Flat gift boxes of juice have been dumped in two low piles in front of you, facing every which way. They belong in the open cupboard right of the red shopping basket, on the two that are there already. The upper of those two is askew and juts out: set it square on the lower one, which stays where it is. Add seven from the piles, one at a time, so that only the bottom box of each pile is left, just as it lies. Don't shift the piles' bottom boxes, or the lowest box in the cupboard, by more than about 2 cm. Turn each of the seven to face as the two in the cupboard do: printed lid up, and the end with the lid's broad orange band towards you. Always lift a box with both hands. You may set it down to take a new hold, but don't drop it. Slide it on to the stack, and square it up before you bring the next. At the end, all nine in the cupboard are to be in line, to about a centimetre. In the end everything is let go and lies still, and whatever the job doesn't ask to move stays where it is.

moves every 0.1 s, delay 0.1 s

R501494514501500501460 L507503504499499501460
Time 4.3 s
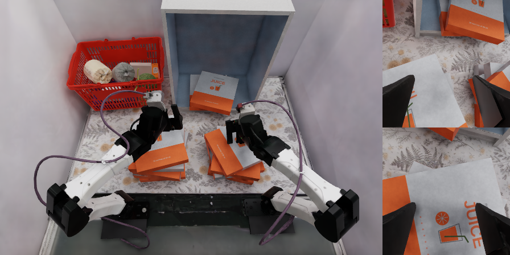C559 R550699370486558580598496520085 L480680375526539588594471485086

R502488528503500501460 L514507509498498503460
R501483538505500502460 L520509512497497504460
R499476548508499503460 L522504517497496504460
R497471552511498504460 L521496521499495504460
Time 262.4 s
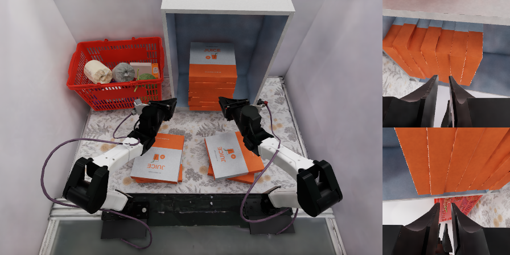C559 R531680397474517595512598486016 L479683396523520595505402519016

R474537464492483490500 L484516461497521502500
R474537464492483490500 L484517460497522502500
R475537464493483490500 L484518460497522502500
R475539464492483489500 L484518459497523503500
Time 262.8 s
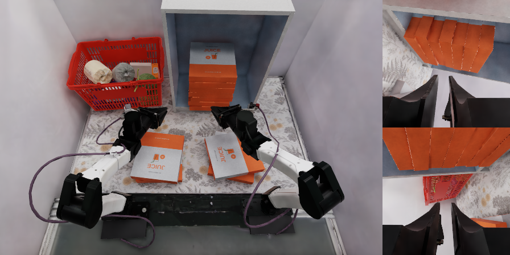C559 R523687389461523589520597483016 L469688388535525590509403524016

R475543464492482489500 L485519458497523503500
R478544466491484489500 L489518460497523503500
R478546465491483488500 L488517459498523504500
R476547463491482487500 L486516458499525504500
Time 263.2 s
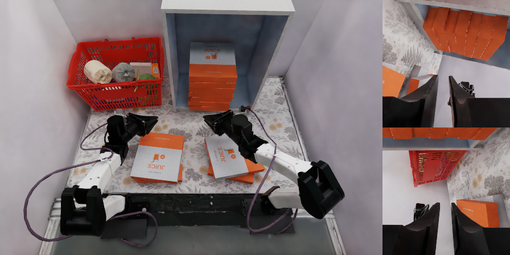C559 R514693381448530580529594484016 L459694379548532582515405528016

R479545464492483488500 L486514460500523504500
R478541465494483488500 L485516460499523504500
R478537466495483489500 L486517461498525504500
R479534468496484489500 L486515465498523504500
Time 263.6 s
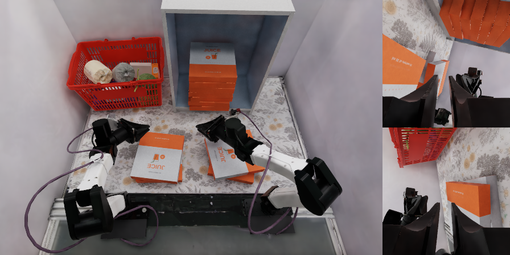C559 R507699373439535571537592486016 L450699372557537574521407530016

R477530469496484490500 L484513466499523504500
R476525470497484490500 L485514462500524503500
R482519477498488492500 L493508468501520501500
R482517478499487493500 L493509467501519501500
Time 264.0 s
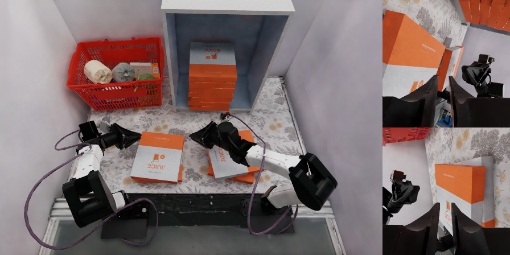C559 R499706365431542559546588490016 L440706364565545561531411532016

R483518477499487493500 L494508465502519501500
R480522474499485492500 L486510464501519502500
R478523471499484491500 L482513463499518503500
R481520474499486492500 L489511465499518503500
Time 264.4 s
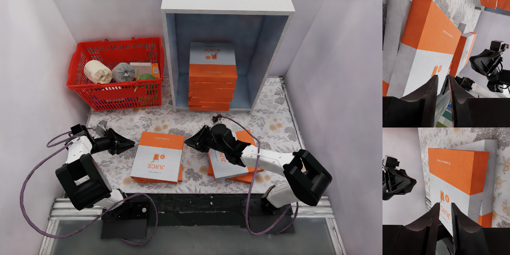C559 R493710359427546550551586495016 L433711357571549551539413530016

R490522481500490494500 L499514471500514502500
R498524486500494496500 L506515479502510501500
R503525490500497497500 L509515486502507500500
R504526491500498497500 L509516489501504499500
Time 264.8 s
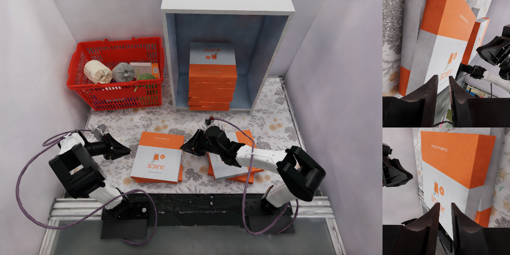C559 R490713356425548545553585499016 L431715351574551544544414525016

R505528490499498497500 L507517493
R504525491499498497500 L506515495
R503520494500499498500 L505510498501501498500
R502514497500500499500 L504506500501500497500
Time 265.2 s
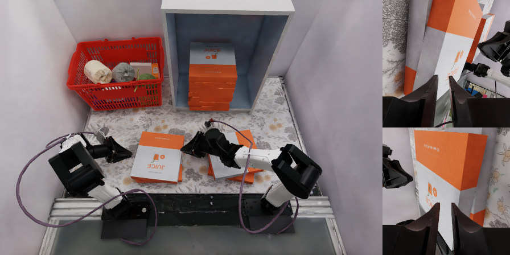C559 R490717356425548545554584499016 L432718350575551542545414525016

R501511499500500500500 L504503501501500496500
R502511500500501500500 L505501502501499495500
R502511500 L505499502502499495500
R503510499 L505497501502499496500
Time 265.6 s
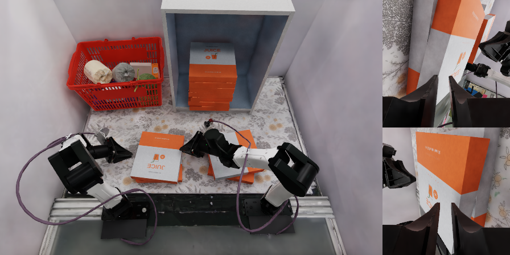C559 R489718357424546546552585500016 L431720350575551542544414525016

R504510498 L506497501502499496500
R504510497 L506496501502499495500
R504510496 L506496501502499495500
R504510496 L506496500502499495500
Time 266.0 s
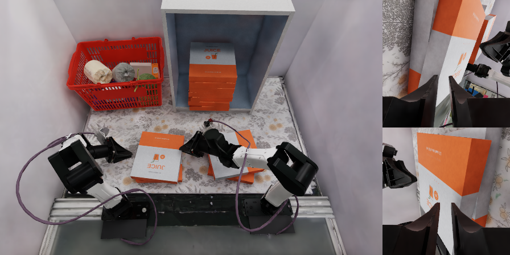C559 R489718357424546546552586501016 L431720351575551542544414525016

R505510496 L506497500501499496500
R505510496 L505498499501500497500
R505510497 L503498500
R503508497 L502499500
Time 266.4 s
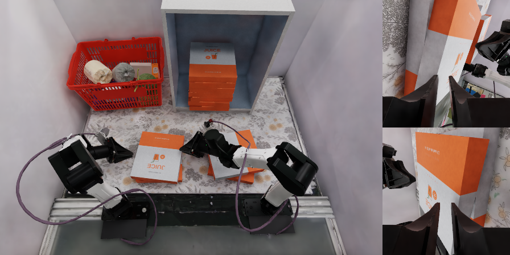C559 R490719357424547545552585500016 L432719351576548544541412524016

R502504499
hold
hold
hold
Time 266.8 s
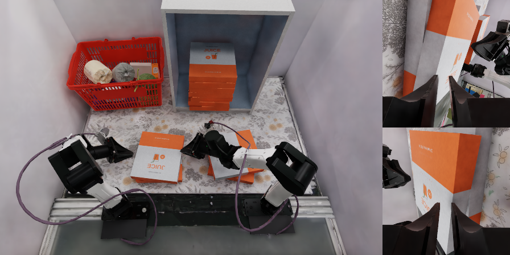C559 R490720356425548545553585499016 L433719351577547544540412524016

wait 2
R500499501500500501540 L500500499500500500540
R500499501500500501540 L500500499500500500540
R500499501500500501540 L500500499499500500540
R499499499500500501513 L500500500499500500514
